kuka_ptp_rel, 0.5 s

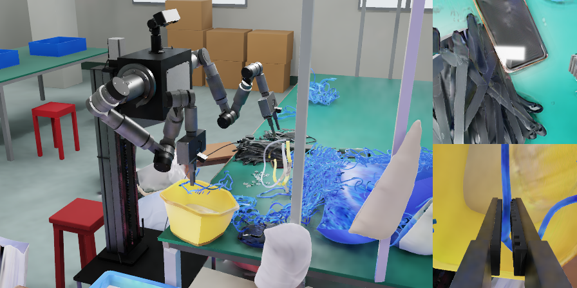R joints 127 -122 -80 -124 -62 143 -45, 251 -263 166, 1 -1 -100, -1 -100 1, 6. L joints -110 -84 106 -134 -8 134 -24, 400 407 164, 32 1 -95, 3 -100 0, 92. Camera 847 -1682 869, -32 88 -34, 94 34 0

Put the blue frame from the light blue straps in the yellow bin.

R: PTP_REL {A1 -1.85, A2 -0.55, A3 0.81, A4 -0.95, A5 0.57, A6 -1.46, A7 1.43}
R: GRIP(0.0)
